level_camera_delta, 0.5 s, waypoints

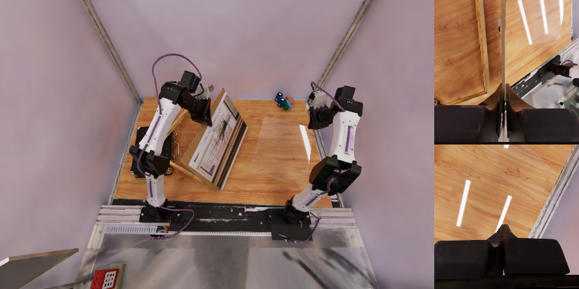R 422 720 526, -19 83 53, 95 1 32, 0. L -45 664 505, 56 80 20, 79 -46 -41, 4. Camera 959, -2 86 51, 100 2 0

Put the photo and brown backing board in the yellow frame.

R500500500 L494520488489501506496
